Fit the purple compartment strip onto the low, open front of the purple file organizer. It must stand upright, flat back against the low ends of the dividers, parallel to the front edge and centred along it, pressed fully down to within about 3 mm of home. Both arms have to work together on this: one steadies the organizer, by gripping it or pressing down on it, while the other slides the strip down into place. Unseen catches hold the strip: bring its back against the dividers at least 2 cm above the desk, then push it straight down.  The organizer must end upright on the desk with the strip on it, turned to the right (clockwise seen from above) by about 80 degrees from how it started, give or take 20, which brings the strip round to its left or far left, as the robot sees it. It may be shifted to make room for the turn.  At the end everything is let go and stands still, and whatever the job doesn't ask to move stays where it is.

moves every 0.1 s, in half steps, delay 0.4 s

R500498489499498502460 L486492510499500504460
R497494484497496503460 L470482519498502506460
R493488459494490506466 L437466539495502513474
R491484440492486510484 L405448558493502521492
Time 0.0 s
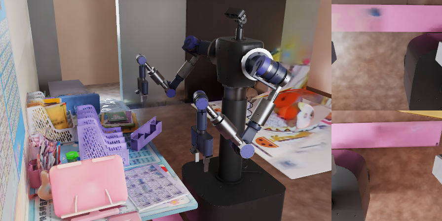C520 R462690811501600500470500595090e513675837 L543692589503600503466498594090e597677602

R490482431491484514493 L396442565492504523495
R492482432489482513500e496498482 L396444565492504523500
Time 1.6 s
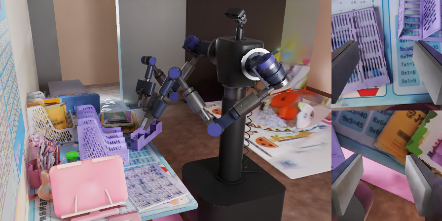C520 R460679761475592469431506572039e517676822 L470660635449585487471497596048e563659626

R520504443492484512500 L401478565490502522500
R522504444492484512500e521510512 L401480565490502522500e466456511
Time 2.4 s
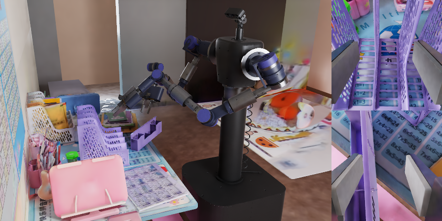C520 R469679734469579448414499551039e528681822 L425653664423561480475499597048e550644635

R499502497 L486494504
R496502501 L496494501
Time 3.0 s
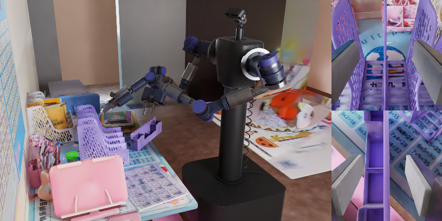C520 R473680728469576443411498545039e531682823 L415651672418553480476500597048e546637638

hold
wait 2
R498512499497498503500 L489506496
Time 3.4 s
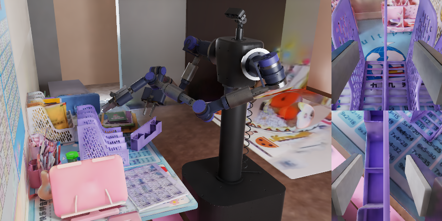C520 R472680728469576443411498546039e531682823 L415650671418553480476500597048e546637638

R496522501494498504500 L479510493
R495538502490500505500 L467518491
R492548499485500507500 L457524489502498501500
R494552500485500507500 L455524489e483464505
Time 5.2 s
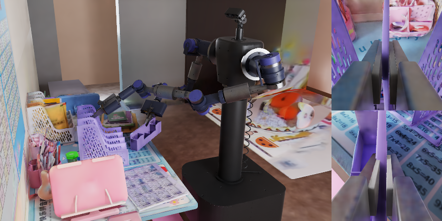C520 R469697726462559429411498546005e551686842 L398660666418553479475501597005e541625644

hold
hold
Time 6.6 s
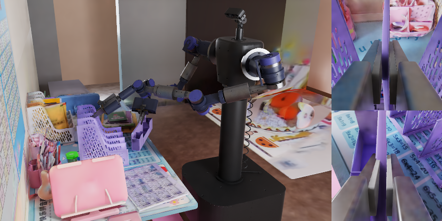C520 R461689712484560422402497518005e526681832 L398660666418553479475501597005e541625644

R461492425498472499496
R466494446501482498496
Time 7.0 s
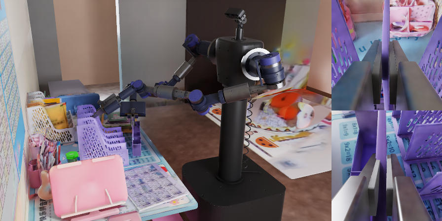C520 R449690692509560421401497487005e504668813 L398660666418553479475501597005e541625644

R494498492
hold
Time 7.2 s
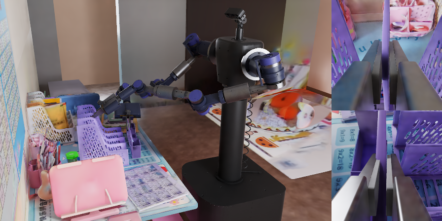C520 R447689688513560421402497481005e500663807 L398660666418553479475501597005e541625644

hold
hold
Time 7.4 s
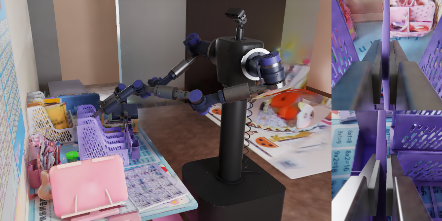C520 R445689685516560422402497478005e497659803 L398660666418553479475501597005e541625644

hold
R495498496
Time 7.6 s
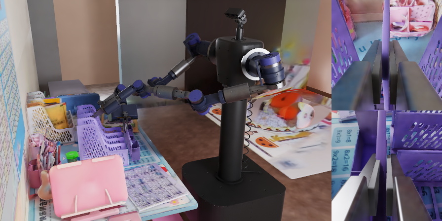C520 R444690684516560422403498478005e496658802 L398660666418553479475501597005e541625644

R492498493500504500496
R488496492
R488496492
R488496492
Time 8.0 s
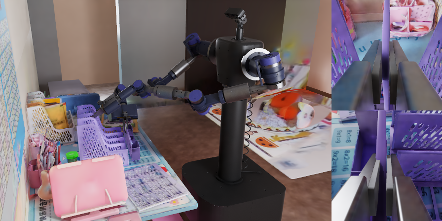C520 R444690684516560422402498478005e496658802 L398660666418553479475501597005e541625644

R489498494
R492502497
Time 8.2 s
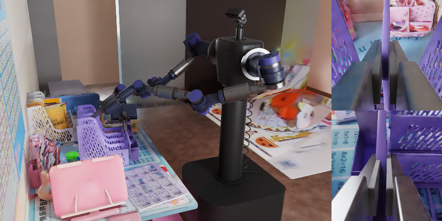C520 R443689683515560422402497479005e496657801 L398660666418553479475501597005e541625644

R494506498
R496514499
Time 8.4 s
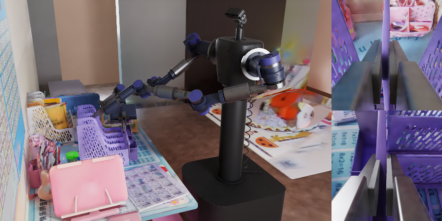C520 R442689683515560422402498480005e495657801 L398660666418553479475501597005e541625644

R498518499
R500518500
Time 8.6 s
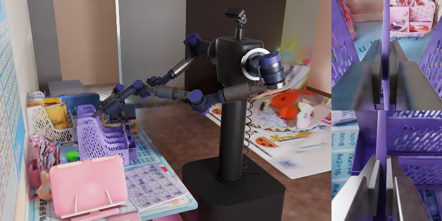C520 R441689682515560422402498479005e495656800 L398660666418553479475501597005e541625644

R500518500
R499518502
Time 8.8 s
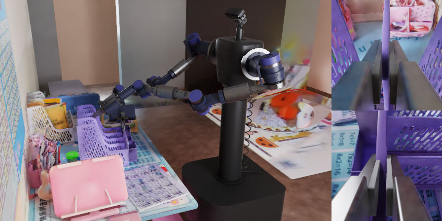C520 R441690682515560422402498479005e495656799 L398660666418553479475501597005e541625644

R499516504504500501496
R499516504506500502496
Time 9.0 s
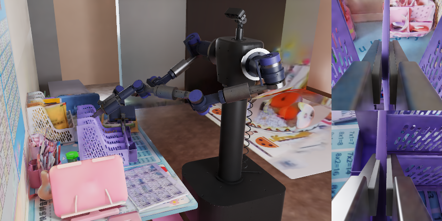C520 R441692681515560422402498479005e495656799 L398660666418553479475501597005e541625644

R498516506506500502496
R500518506506500502496
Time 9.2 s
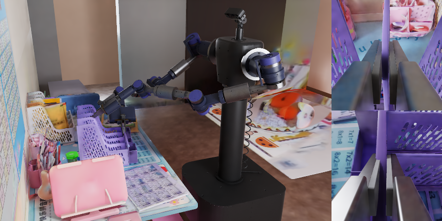C520 R441693681515560421402498479005e495656799 L398660666418553479475501597005e541625644

R500520506508500503496
R498516506508500503496
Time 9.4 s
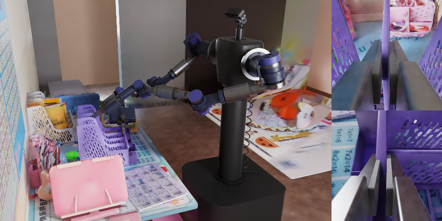C520 R441693681515560422402498479005e496656799 L398660666418553479475501597005e541625644

R498514506506500502496
R499508504
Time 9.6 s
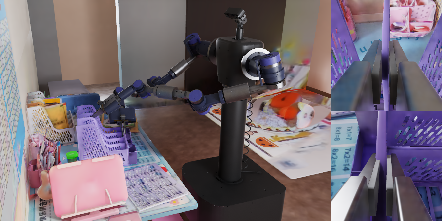C520 R441695681515562423402498480005e495656799 L398660666418553479475501597005e541625644

R499506504
R499506502
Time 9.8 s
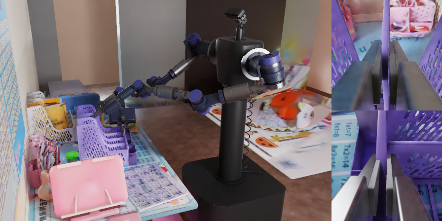C520 R441696682514564424402498480005e495656799 L398660666418553479475501597005e541625644

R499506502
R499506504
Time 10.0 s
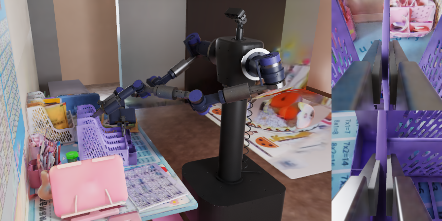C520 R441697682514564425402498480005e495656799 L398660666418553479475501597005e541625644

R499504502
R499504502
R499504504
R499504502
R499504502e505500491
R499504502
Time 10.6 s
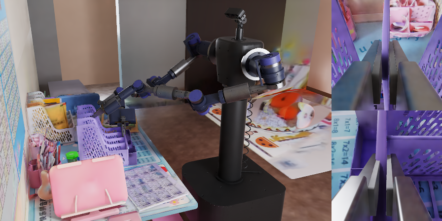C520 R441697682514565425402497480005e495656798 L398660666418553479475501597005e541625644

hold
R499504502
R499504502
R499500502500498500507
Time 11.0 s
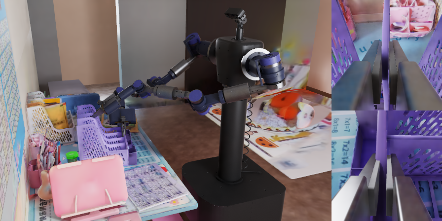C520 R441697682514565425402497480005e496656798 L398660666418553479475501597005e541625644

R499498502497498501500
R501494496496500501500
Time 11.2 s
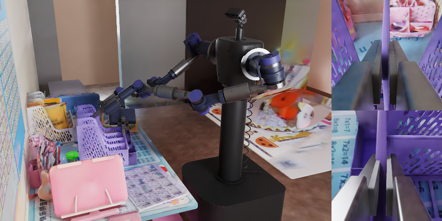C520 R441697682514565425402497480005e496656798 L398660666418553479475501597005e541625644

R503492492
R501494496497500501531
R500498500498500499531
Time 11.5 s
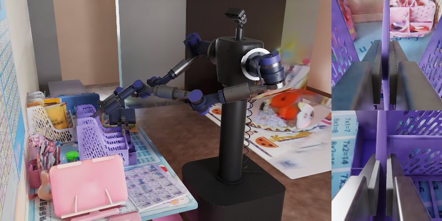C520 R441697682514565425402498479005e496656798 L398660666418553478475501597005e541625644

R500500500500500500515
hold
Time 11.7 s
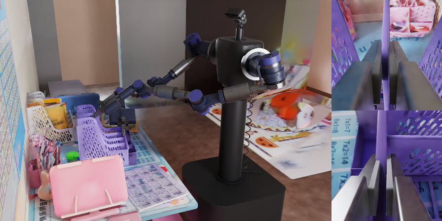C520 R441697682514564425402497479005e496656798 L398660666418553478475501597005e541625644

hold
hold
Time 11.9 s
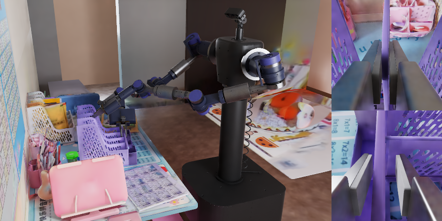C520 R441697682514564424402497479028e496656798 L398660666418553479475501597005e541625644

R499492510
R498482518
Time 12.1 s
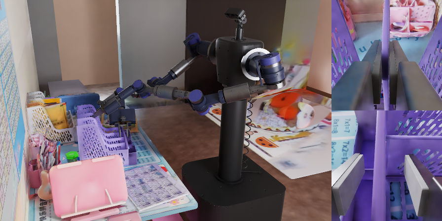C520 R441697682514564424402497480036e496656798 L398660666418553479475501597005e541625644

R494472530
R491462539
R493468533
R496476524
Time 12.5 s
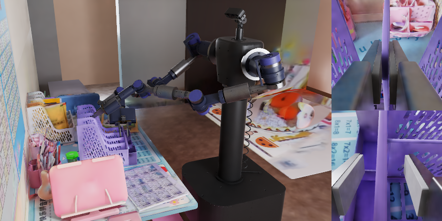C520 R441695683514564424402496479036e496657799 L398660666418553479475501597005e541625644

R498488512
R499498504
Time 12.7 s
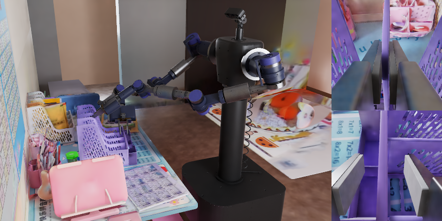C520 R440691687514564424402496479036e495657802 L398660666418553479475501597005e541625644

hold
hold
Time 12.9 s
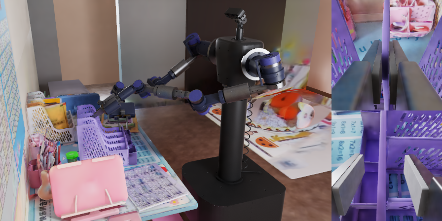C520 R440689689514564424402496479036e495657803 L398660666418553479475501597005e541625644

hold
hold
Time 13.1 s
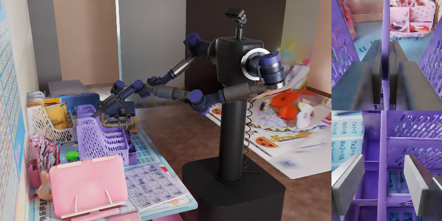C520 R440688690514564424402496479036e495657804 L398660666418553479475501597005e541625644

R496498518
R491498533
R482498570
R475494601
R476494617
